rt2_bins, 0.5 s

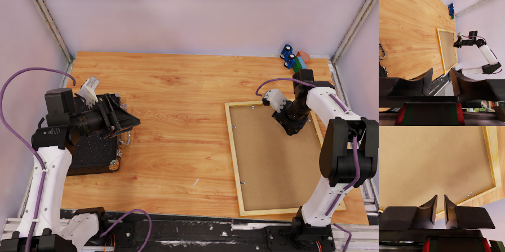R 352 -315 60, 17 14 -98, 82 -58 6, 20. L 256 197 253, 59 -68 -43, -13 -61 78, 51. Camera -171 12 950, 51 3 -86, 2 -100 -2

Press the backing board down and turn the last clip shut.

0 161 98 129 130 126 84 199 128 128 128 128 128 128 114
